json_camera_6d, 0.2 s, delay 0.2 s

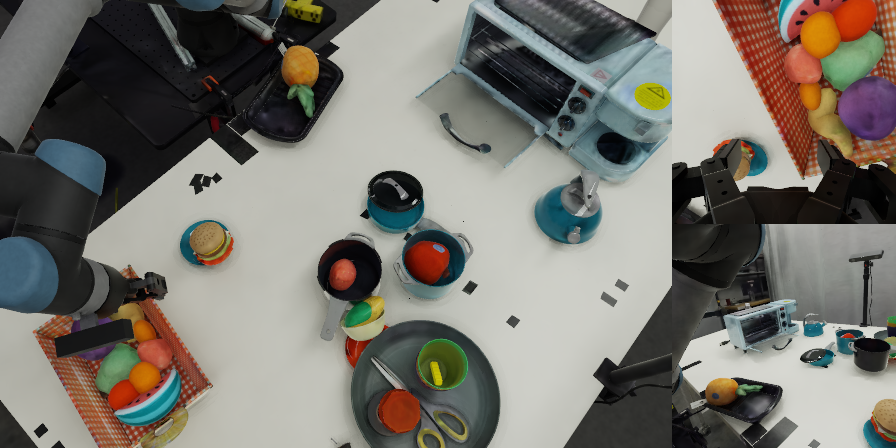R -314 118 845, 8 23 97, -96 28 1, 67. Camera 971, 0 -46 -89
{"arm": {"position": [-0.314, 0.118, 0.845], "rotation": [0.267, 0.933, -0.241, -0.960, 0.278, 0.013], "gripper": 0.067}}

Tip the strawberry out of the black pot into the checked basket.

{"arm": {"position": [-0.155, 0.064, 0.867], "rotation": [-0.285, 0.948, 0.141, -0.901, -0.315, 0.298], "gripper": 0.045}}
